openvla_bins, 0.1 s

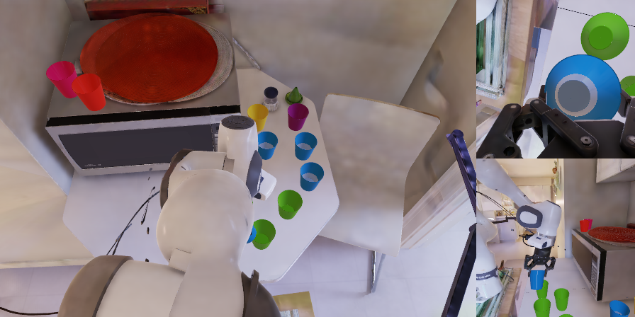R -1 181 970, 0 74 67, -32 -63 70, 76. Camera 1093, 0 -55 -84

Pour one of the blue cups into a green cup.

125 128 130 126 137 123 107
